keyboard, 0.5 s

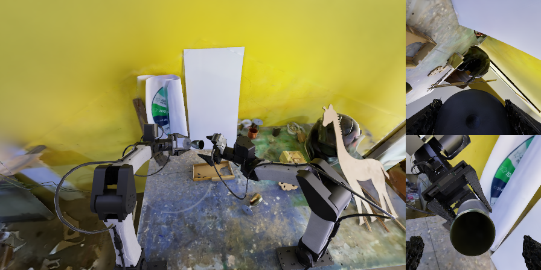R -2 581 473, -90 9 44, 41 -22 89, 93. L -86 621 524, 88 33 34, -2 -70 71, 60. Camera 810, -1 73 68, 100 2 0

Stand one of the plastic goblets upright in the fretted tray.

R> a15 f2 w8 L> f2 s1 k1 x6
